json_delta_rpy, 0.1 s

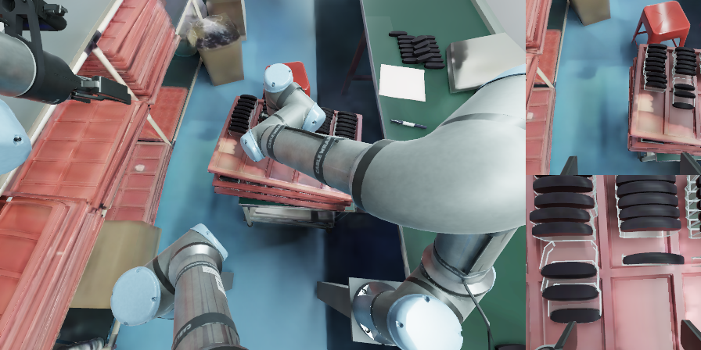R 579 14 290, 16 -3 -99, -19 -98 0, 87. L 375 364 671, 48 0 -88, 0 -100 -1, 87. Camera 77 1 1010, 40 8 -91, 9 -99 -5

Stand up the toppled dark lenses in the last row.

{"right": {"position": {"x": -3.1, "y": 14.1, "z": -20.7}, "rotation": {"roll": -0.9, "pitch": -4.1, "yaw": 0.1}}, "left": {"grip": 1.00}}
